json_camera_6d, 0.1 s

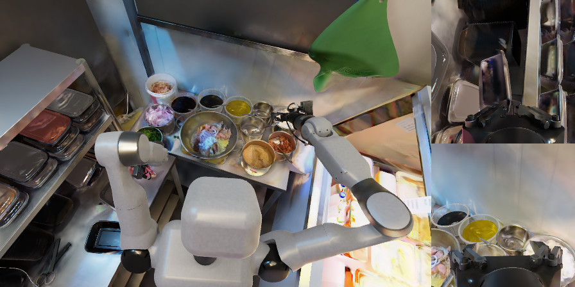R 312 -158 1095, -22 -35 91, 97 -18 16, 88. L -533 99 996, -97 17 20, -26 -51 -82, 7. Camera 1141, 2 -54 -84
{"right": {"position": [0.312, -0.158, 1.095], "rotation": [-0.107, -0.917, -0.384, 0.970, -0.181, 0.163], "gripper": 0.088}, "left": {"position": [-0.533, 0.099, 0.996], "rotation": [0.036, 0.841, -0.540, -0.258, -0.514, -0.818], "gripper": 0.007}}

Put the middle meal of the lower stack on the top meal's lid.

{"right": {"position": [0.312, -0.158, 1.095], "rotation": [-0.107, -0.917, -0.384, 0.970, -0.181, 0.163], "gripper": 0.088}, "left": {"position": [-0.513, 0.106, 0.979], "rotation": [0.015, 0.842, -0.539, -0.294, -0.511, -0.808], "gripper": 0.000}}
